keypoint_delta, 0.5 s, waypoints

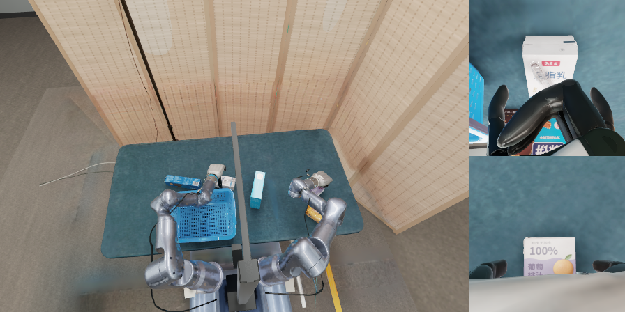R 442 1214 629, -22 94 27, 78 0 62, 91, tips -25 76 134, -33 152 135, -35 78 86, -46 79 69, -62 78 62. L -78 1211 661, 49 87 -8, 17 -1 98, 99, tips 27 72 135, 37 157 132, 37 79 83, 48 81 66, 63 81 57. Camera 1277, -1 83 56, 100 1 0

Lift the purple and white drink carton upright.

R500542500497500497504500502t500500500i500500500 L500540500500500505499500496t500500500
